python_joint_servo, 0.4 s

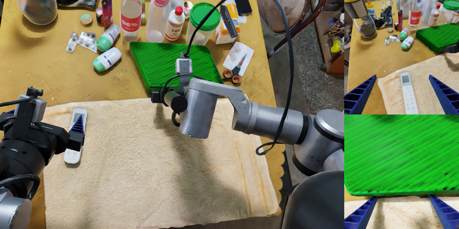R joints -68 -19 71 -79 -32 74 -11, 465 7 27, 53 1 -85, 2 -100 0, 103. L joints 24 36 26 -142 56 58 98, 347 316 191, 80 -22 -56, -28 -96 -2, 103. Camera 130 172 839, 31 -17 -94, -5 -99 17
right.servo_j([-1.195, -0.339, 1.233, -1.384, -0.550, 1.299, -0.188])
right.gripper.move(0.103)
left.servo_j([0.426, 0.634, 0.455, -2.483, 0.970, 1.009, 1.703])
left.gripper.move(0.103)

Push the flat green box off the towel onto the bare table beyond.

right.servo_j([-1.182, -0.438, 1.222, -1.703, -0.553, 1.493, -0.081])
